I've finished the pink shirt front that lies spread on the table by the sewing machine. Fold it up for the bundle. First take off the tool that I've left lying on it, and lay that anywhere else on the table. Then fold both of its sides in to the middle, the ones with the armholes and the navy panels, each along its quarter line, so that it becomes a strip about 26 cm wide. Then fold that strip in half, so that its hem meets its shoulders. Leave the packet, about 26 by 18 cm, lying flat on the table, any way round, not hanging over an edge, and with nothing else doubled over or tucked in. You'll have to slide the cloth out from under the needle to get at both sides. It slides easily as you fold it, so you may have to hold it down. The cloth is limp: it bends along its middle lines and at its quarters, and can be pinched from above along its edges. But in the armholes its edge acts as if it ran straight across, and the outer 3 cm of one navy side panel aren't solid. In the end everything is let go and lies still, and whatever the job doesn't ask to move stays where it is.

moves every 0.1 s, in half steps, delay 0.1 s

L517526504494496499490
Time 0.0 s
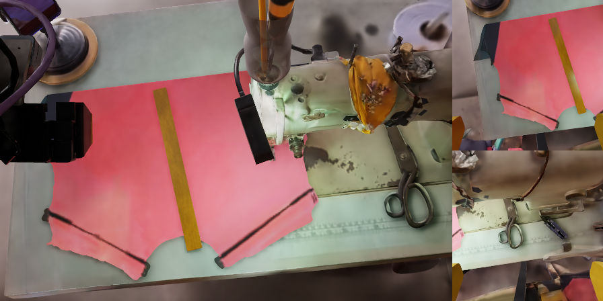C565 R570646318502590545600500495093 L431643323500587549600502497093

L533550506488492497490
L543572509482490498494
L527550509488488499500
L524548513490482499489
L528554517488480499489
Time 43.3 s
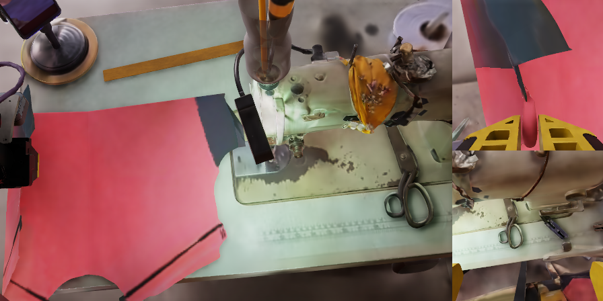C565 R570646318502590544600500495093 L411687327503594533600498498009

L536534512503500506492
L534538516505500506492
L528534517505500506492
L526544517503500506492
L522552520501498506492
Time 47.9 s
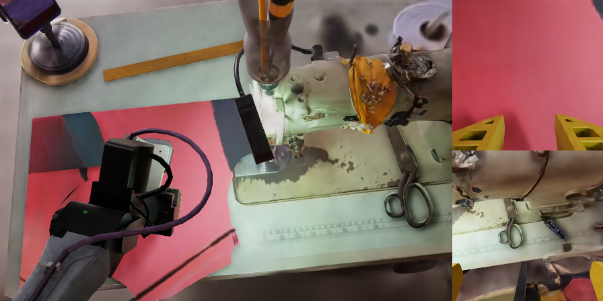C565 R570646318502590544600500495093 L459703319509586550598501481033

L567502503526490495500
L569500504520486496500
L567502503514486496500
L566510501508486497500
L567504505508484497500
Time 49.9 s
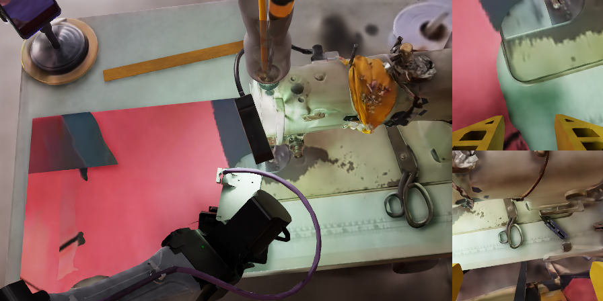C565 R570646318502590544600500495093 L489710313509581558599500484033

L490520503
L490522503
L490522503
L490518501
L494508503
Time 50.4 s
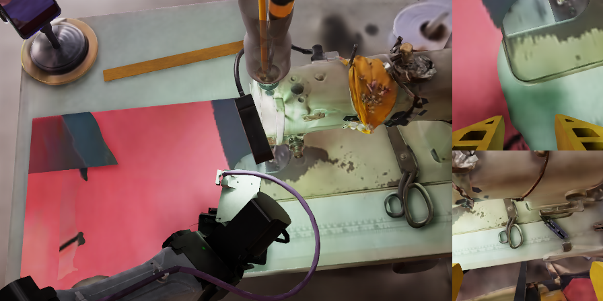C565 R570646318502590544600500495093 L488712313508581558599501485033

L498500504
hold
hold
hold
hold
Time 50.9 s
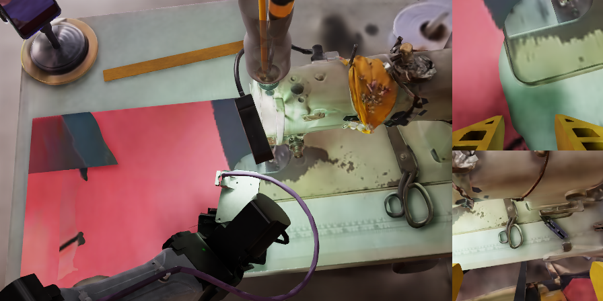C565 R570646318502590544600500495093 L488712314508580560599501486033

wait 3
L498508500
L498514500
L498518502
L500514502
L505510506
L505508506
L505506506
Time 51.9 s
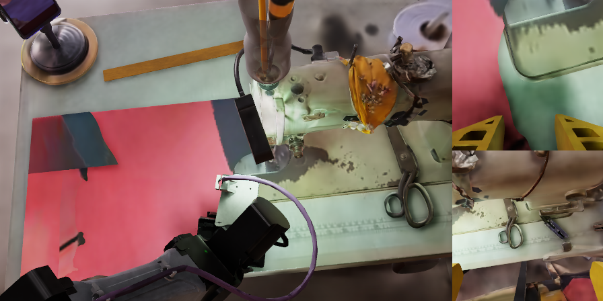C565 R570646318502590544600500495093 L487715314507580559599502486033

L502506502
L500506500
L498506498
L498506498
L498506498498502500488
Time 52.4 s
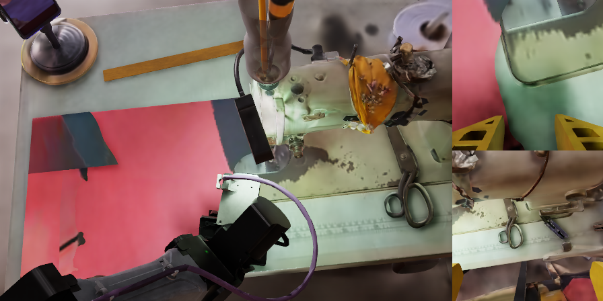C565 R570646318502590544600500495093 L488715314508579560599501486033

L498504498498502500488
L498506496498502500493
L500504496
L500504496
L500504496
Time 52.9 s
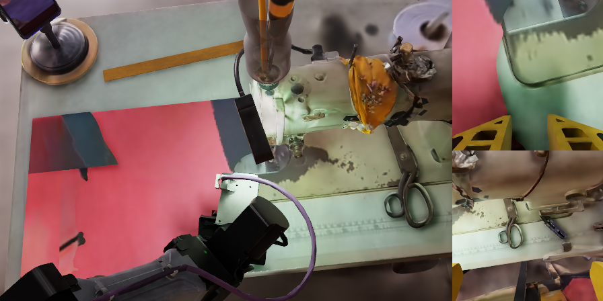C565 R570646318502590544600500495093 L488716315508579561599501486022

L500504496496502500478
L500504496496502500478
L499506494496502502492
L499506492496500502492
L499504494496500502492
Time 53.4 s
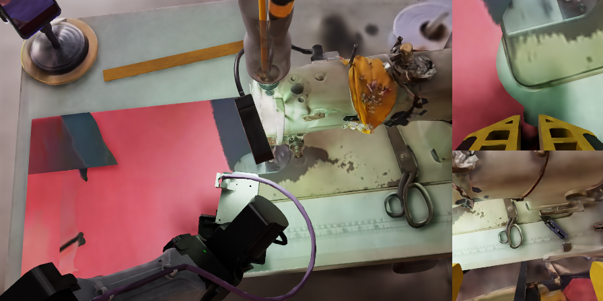C565 R570646318502590544600500495093 L488715315508579561599501486009

L499504494
L497504494
L500502496
hold
hold
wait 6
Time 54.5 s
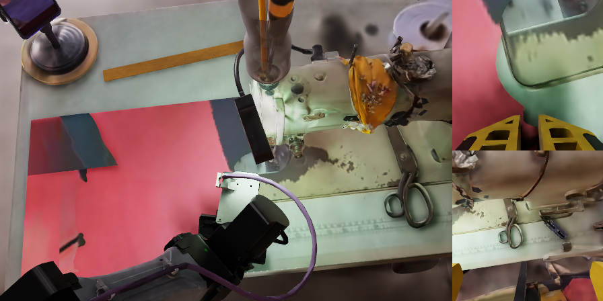C565 R570646318502590544600500495093 L488716315508579560599501486009

L498482498504500500492
L496464498508498497492
L486424498516496496492
L480388500523494493492
L469360508533488490492
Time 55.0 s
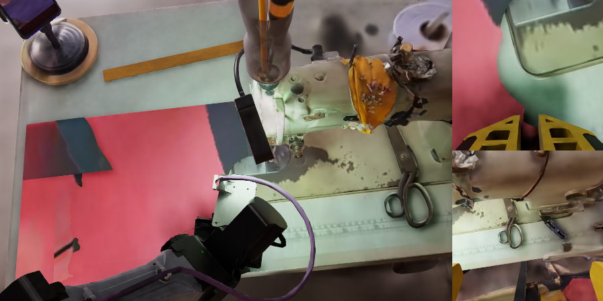C565 R570646318502590544600500495093 L485711312506581559599503485009

L458346519539482492492
L440348523540476494492
L424354523538472496492
L415378518534470496492
L407396518530468497492
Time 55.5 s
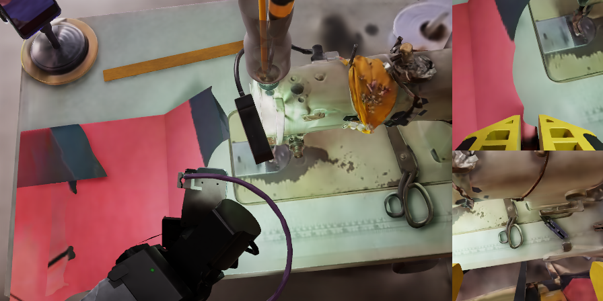C565 R570646318502590544600500495093 L474690310502572569600503494009

L415414518526470497492
L415442516520468498492
L415462516518470498492
L417476513516470498492
L427506510512476499492
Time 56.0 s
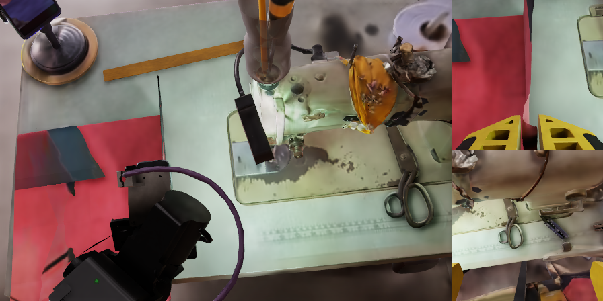C565 R570646318502590544600500495093 L457685311488570570599502515009

L440536507508482499492
L453546509506486497492
L469554513503492494492
L482552522505494489492
L489542531511494489492
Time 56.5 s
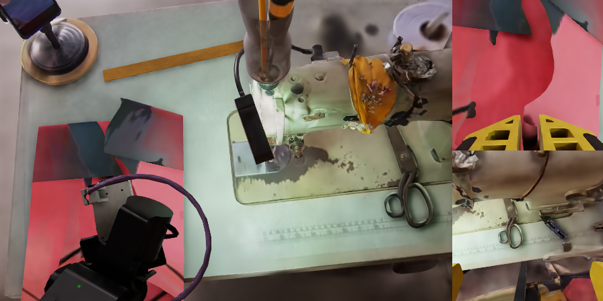C565 R570646318502590544600500495093 L444699306476577559596507529009

L500542536513494489492
L507544542513496487492
L511528545517498488492
L514512549523498487492
L514488551529500489526
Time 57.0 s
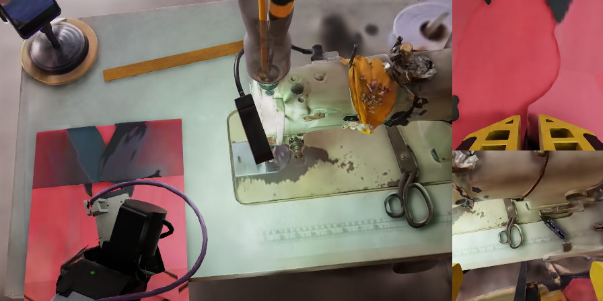C565 R570646318502590544600500495093 L442714304476584548594509532009

L514476551529500491526
L511474545527500493520
L509472541526500495500
L506472540526500495500
L506472540526500495500
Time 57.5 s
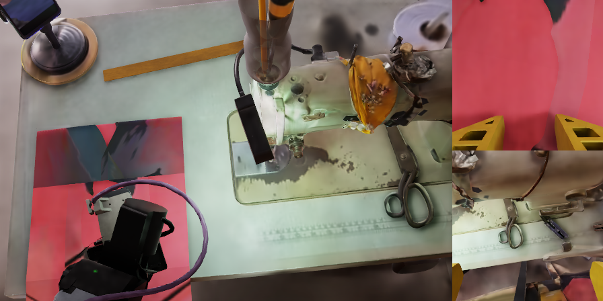C565 R570646318502590544600500495093 L443714305478584550595506532033

L506444538524498495500
L506418532522500498500
L502398534513484494500
L498392536507468491500
L487424548499456488500
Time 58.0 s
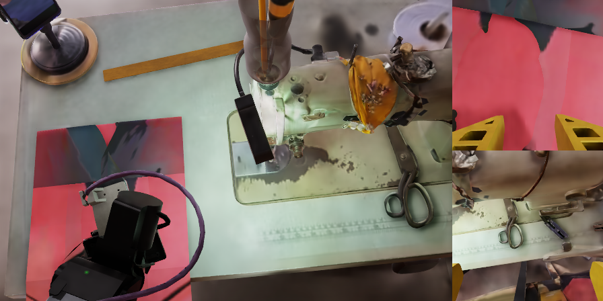C565 R570646318502590544600500495093 L445702311480580556593499536033

L474462553493448489500
L466490560489444489500
L470492570492444487500
L475482581500444486500
L478480587502444484500
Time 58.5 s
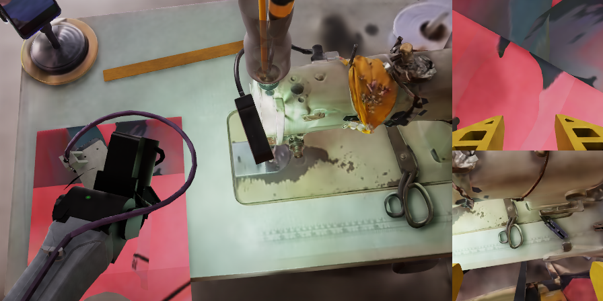C565 R570646318502590544600500495093 L440700322469587539577498564033

L479486585500444484500
L481490581498444482500
L480494577496446482500
L480494573494446483500
L480498569492446483500
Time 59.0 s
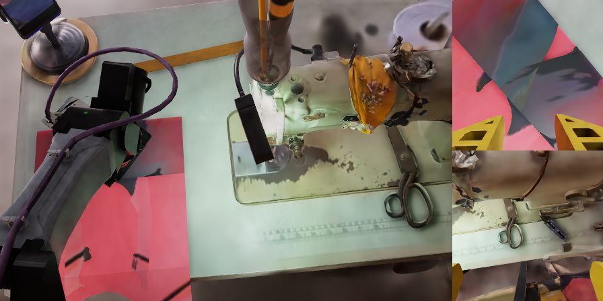C565 R570646318502590544600500495093 L436699338467590528554494584033

L481500566490444483500
L481502563488444483500
L482504558486444483500
L482506554484444482500
L481508550484444482500
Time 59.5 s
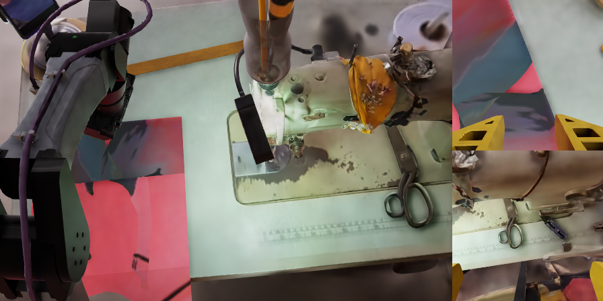C565 R570646318502590544600500495093 L432698357470595513521493598033

L484518540482444482500
L487530528480444482500
L494546505480460486500
L500552486483476492500
L503550475485486496500
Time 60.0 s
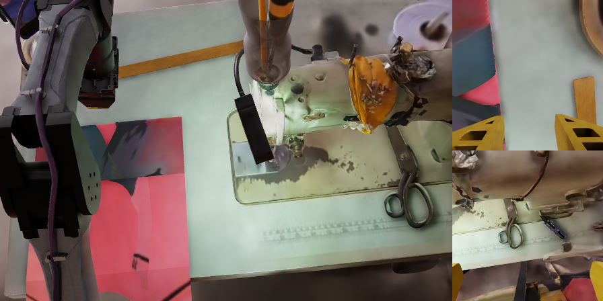C565 R570646318502590544600500495093 L429703367477597502493497600033

L504544481488492497500
L503544488492494499500
L501540494494496499500
L501544494494496499500
L500540500
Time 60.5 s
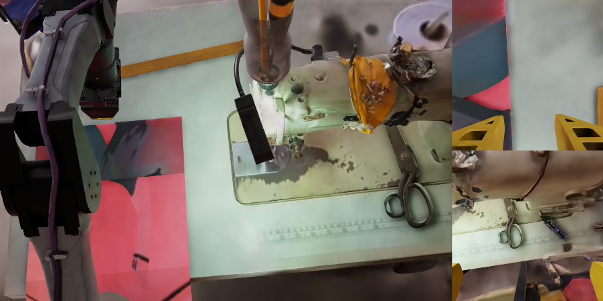C565 R570646318502590544600500495093 L429706364478598498491500600033

L500542500
L500544498
L500540498
L500534498
L500528498
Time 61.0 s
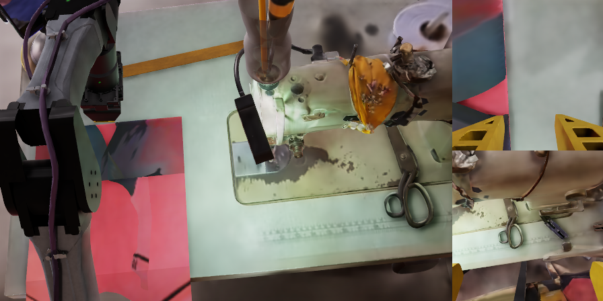C565 R570646318502590544600500495093 L429709365479598498491500600033

L500526498
L500526496
L500524496
L500514496
L500504498
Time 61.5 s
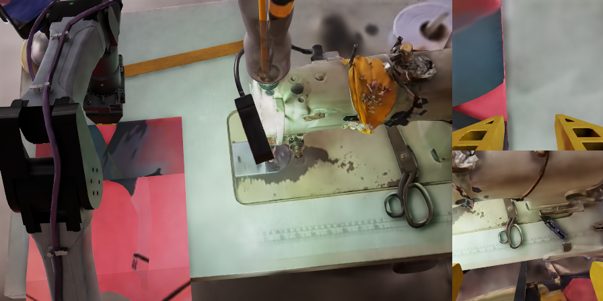C565 R570646318502590544600500495093 L429713364479598496490502599033

hold
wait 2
L499492490500504500500
L498486480500506500500
L497486470500506500500
L497474472504506502500
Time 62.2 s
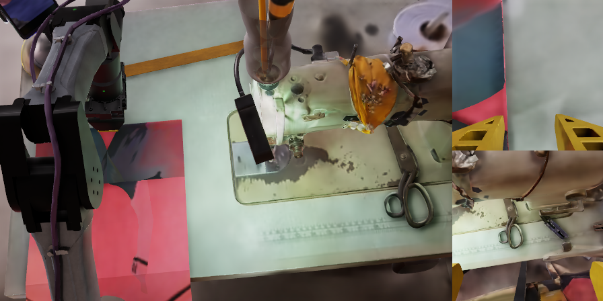C565 R570646318502590544600500495093 L429716361479597492489506599033

L496464484508506501500
L497474492508506501500
L496480500510506501500
L496482500508506501500
L496486500506506501500
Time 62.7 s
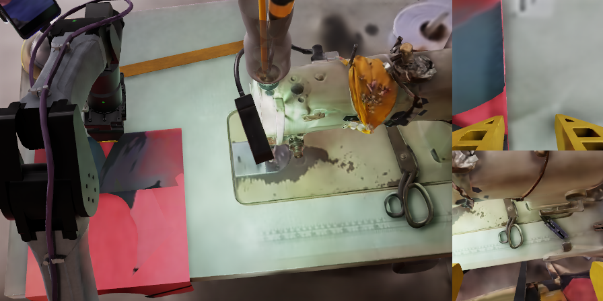C565 R570646318502590544600500495093 L429716358479598494489504599033

L496492500504506502500
L496496500504506502500
L496500500504504502500
L496504500
L496502500502504500495
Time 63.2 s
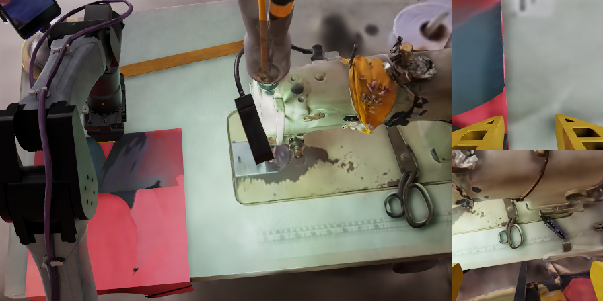C565 R570646318502590544600500495093 L429716358479598495489503599033

L496502500502506500495
L496502500
hold
hold
hold
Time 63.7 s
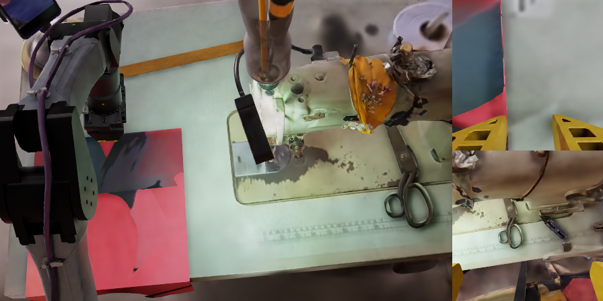C565 R570646318502590544600500495093 L429716358479598496490502599029

L496502500500504500490
L498502500500504500490
L498502498500504500494
L497502494
L497502494
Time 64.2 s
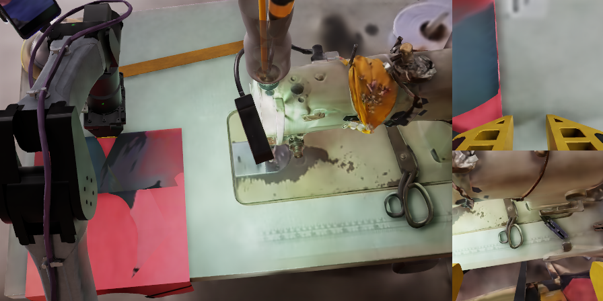C565 R570646318502590544600500495093 L429716359479598497491501600020

L499502494
L499502494498502500480
L499502494498500500480
L499502492498500500494
L499498492
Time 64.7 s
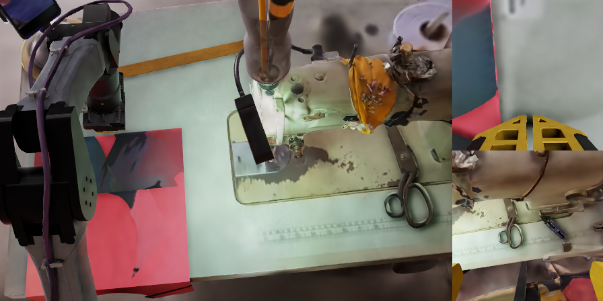C565 R570646318502590544600500495093 L429716359479598498491500600000

L499498492
L499498492
L499498492
L499498492
L499498492
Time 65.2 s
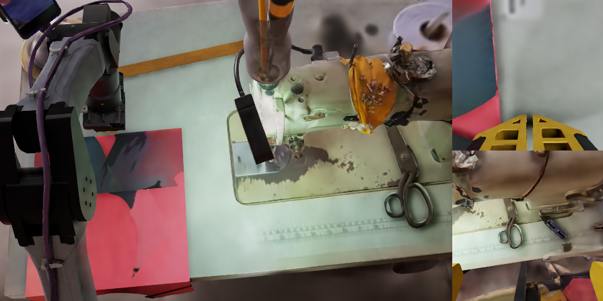C565 R570646318502590544600500495093 L429716359479598498491500600000

L499498492
L499498492
L499498492
L499498492
L501498492
L501498494
L501498494
L502498496
L502498496
L502498496
L502498496
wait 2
L500498504
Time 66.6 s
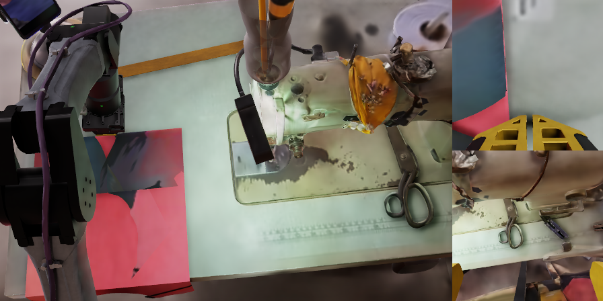C565 R570646318502590544600500495093 L429716357479598496491502600000

L501498508
L501498508
L501498508
L501484508
L501470508
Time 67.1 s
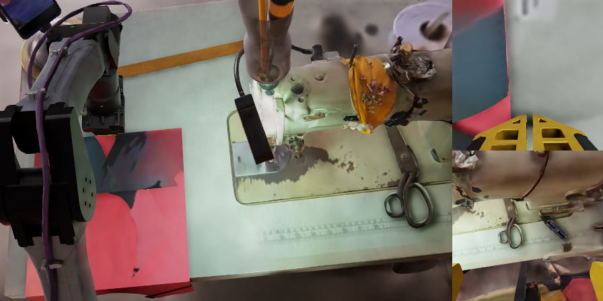C565 R570646318502590544600500495093 L429716357479598496491503600000

L500460504502500500514
L501452508504500502507
L500454504508500501529
L500458498510500501523
L500460500510500501515
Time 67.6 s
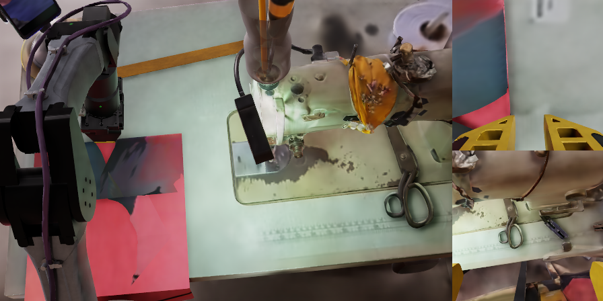C565 R570646318502590544600500495093 L429714355479597492491506599031

L502466498510500501500
L500474500510500501500
L502480496510500501500
L501478506512500501500
L500480514516500500500
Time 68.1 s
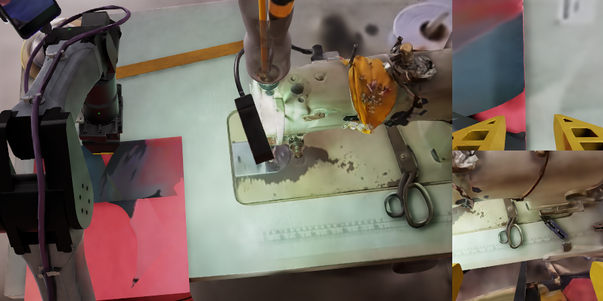C565 R570646318502590544600500495093 L429714350479597489491510599031

L500482520518500502500
L500482522518500502500
L499478526518500502500
L500474532520500502500
L499474530518500502500
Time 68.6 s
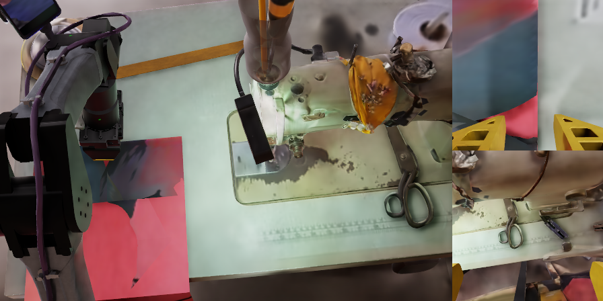C565 R570646318502590544600500495093 L429715348479597489491510599031

L499474528518500500500
L499474528518500500500
L501476526516500500500
L500484518510500501500
L501496508
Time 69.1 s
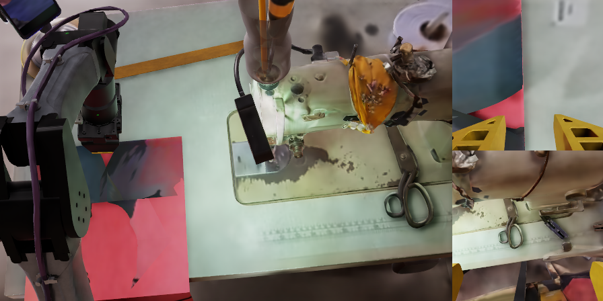C565 R570646318502590544600500495093 L429712352479598496491502600031

L500502504
hold
hold
hold
L500496500500500500540
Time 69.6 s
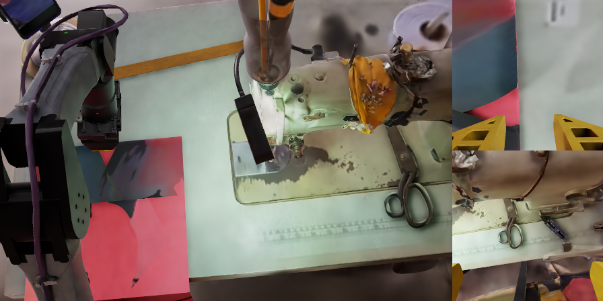C565 R570646318502590544600500495093 L429712352479598497491502600031

L500488500500500500540
L500488496500502500522
L501490492
L500500484500502500491
L502508478498500500490
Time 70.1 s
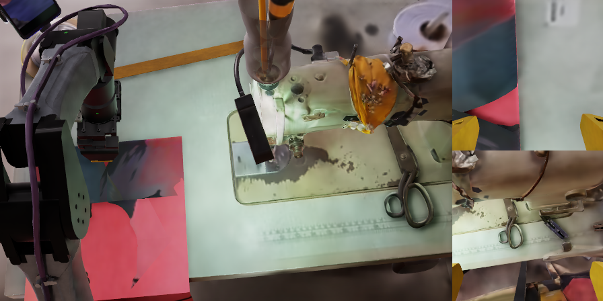C565 R570646318502590544600500495093 L429711352479598497491501600068

L502512480498500500494
L500514486500502500489
L501514490502500500490
L501514490502500500494
L501510494
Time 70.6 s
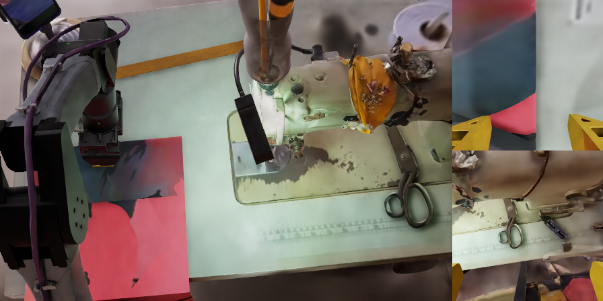C565 R570646318502590544600500495093 L429715348479598495491503600053

L500510496502500500491
L500510496502500500492
L500508496502502500495
L500508498502502500489
L500506498500500500489
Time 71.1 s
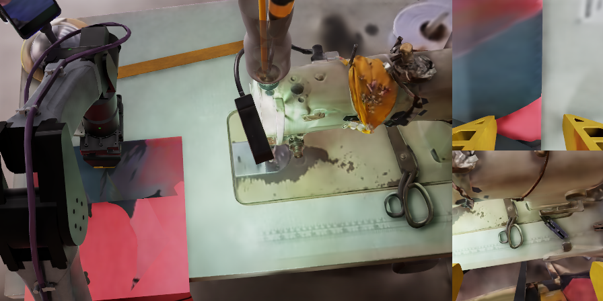C565 R570646318502590544600500495093 L429716347479598496491502600040

L500506500500502500494
L500508498
L500508498
L500506498
L500506498500500500487
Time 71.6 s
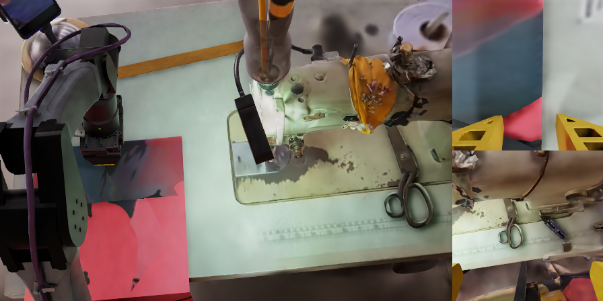C565 R570646318502590544600500495093 L429716348479598497491502600035

L500506498500500500487
L500506500500500500492
L500506500
L500504500
L500504500
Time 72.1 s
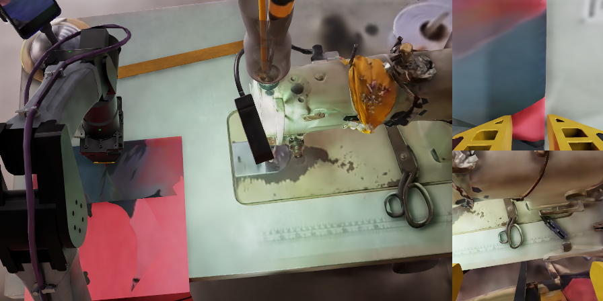C565 R570646318502590544600500495093 L429716347479598496492502600022

L500504500498500500478
L500504500498500500478
L501506492496500500492
L501506492496500500492
L501506492496500500492
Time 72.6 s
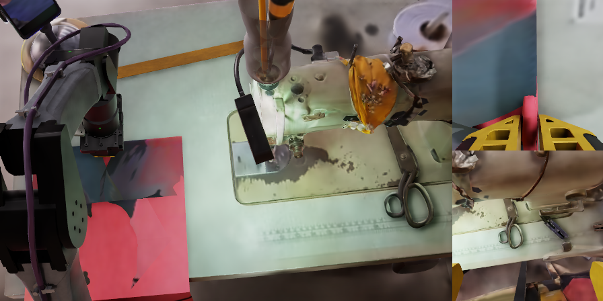C565 R570646318502590544600500495093 L429716348479598499492499600009

L501504492
L499504492
L499504492
L499504492
L501504492
L501504492
L499504492
L499504492
L499504492
L499504492
L499504492
L499504492
L499502494
L499502494
L501502494
L501502494
L499502494
L499502494
L499502494
L499502494
L499502494
L500502496
L502502496
L499492506
L498482518
L495468543504500500492
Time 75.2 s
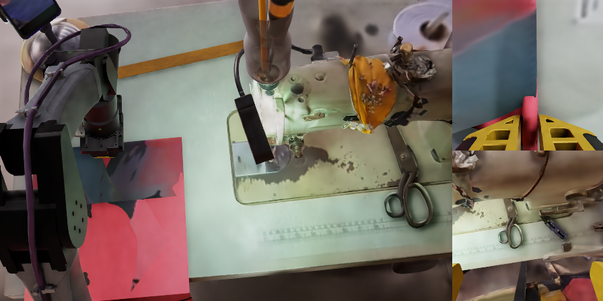C565 R570646318502590544600500495093 L429716348478598497492501600009

L496454571512500501492
L493440595524500501492
L492428610532498502492
L490416610539498504492
L489408618549498505492
